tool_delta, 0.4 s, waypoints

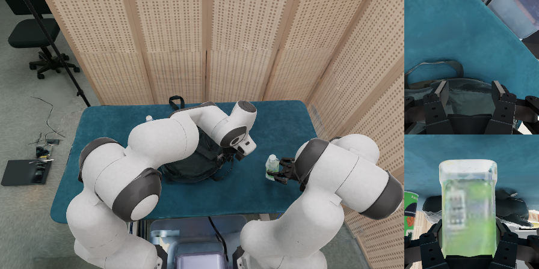R 333 1015 493, -76 48 44, -50 1 -87, 53. L 98 925 477, -17 98 -14, -71 -22 -67, 52. Camera 1138, 0 83 56, 100 0 0

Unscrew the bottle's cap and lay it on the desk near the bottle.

R537506522474473491460 L589388470516490570499
